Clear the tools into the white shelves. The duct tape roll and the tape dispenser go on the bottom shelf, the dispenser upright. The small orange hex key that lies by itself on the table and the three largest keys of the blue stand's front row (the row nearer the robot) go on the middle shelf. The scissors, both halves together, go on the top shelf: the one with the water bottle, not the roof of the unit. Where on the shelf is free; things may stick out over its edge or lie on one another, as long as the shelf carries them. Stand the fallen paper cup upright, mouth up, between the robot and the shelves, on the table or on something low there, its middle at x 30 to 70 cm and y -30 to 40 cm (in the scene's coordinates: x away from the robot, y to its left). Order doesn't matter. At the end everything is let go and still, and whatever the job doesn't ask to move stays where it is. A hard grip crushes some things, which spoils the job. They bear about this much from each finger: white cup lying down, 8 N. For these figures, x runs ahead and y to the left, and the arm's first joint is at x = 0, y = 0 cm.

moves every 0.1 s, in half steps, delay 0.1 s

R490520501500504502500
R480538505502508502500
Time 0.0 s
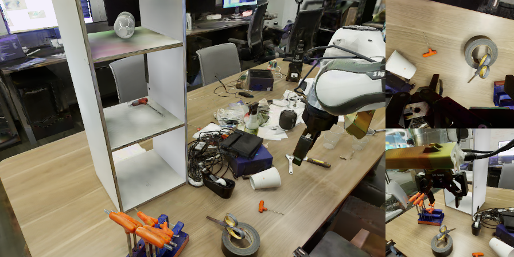C532 R575616395493599508440502420079e620520281

R465564508504512504500
R453582507504516504500
R460568505502514502500
R456570505502514502500
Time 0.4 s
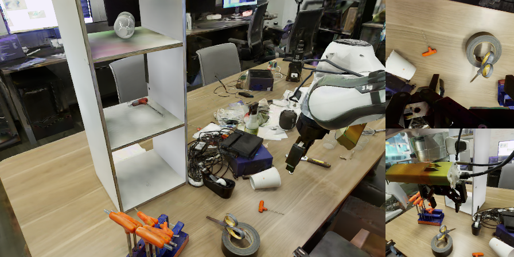C532 R572624396492599510436503423079e618519284

R451570509502514502500
R447576508504514504500
R445586508504514502500
R445590508504512500500
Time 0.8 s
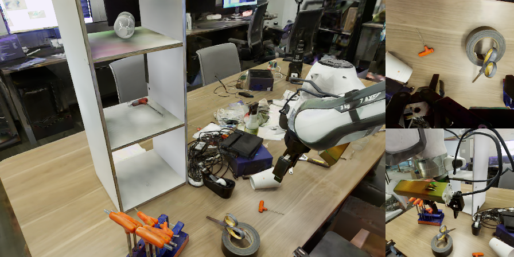C532 R566634397492599512433504426079e613515292

R445592508504512500500
R443594508504510498472
R443594508504510498472
R443594510504510498475
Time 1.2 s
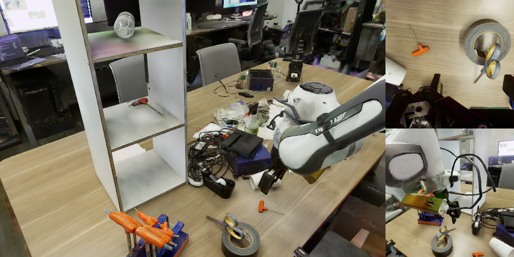C532 R558648398493598516430507429067e603512306

R443594508504510498484
R443594508504510498493
R445588510504510498500
R444580502502510500500
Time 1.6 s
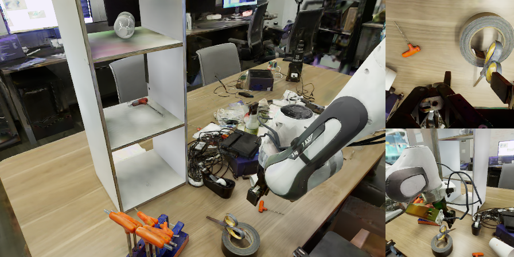C532 R551660397494598518428509432051e592513318

R446570496502510502500
R454554493500508504500
R461538485500508506500
R467524482497510508500
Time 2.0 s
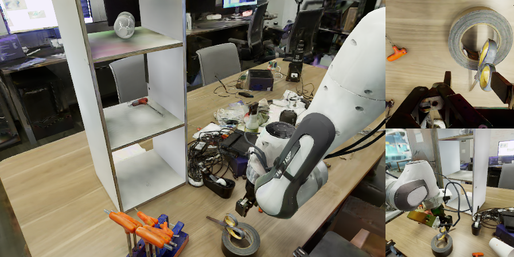C532 R544670395494598518425508434051e581516329

R473514482497510508500
R481502483497508508500
R491496485498506506500
R497492486498504506500
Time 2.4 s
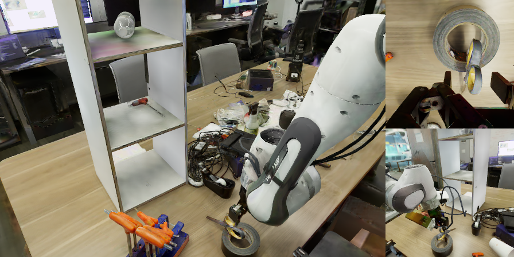C532 R540672392492598516422504437051e579517331

R503490484500502506500
R505486482500502506500
R507484482
R509482487502500504500
